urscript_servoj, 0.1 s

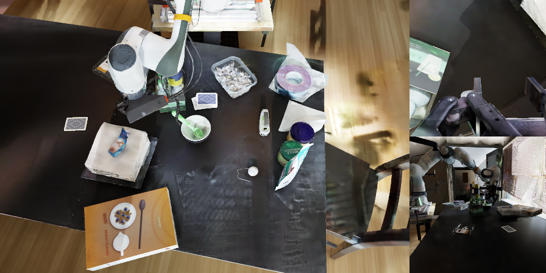R joints -9 52 -16 -77 1 119 128, 640 -287 125, -20 -13 -97, 54 -84 0, 55. Camera 1186 -33 950, -46 0 -89, -1 100 0
servoj([-0.1631, 0.9064, -0.2728, -1.3424, 0.0198, 2.0817, 2.2406])
rq_move(94)

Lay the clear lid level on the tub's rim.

servoj([-0.2176, 0.9112, -0.2932, -1.3573, 0.1096, 2.0879, 2.3715])
rq_move(64)
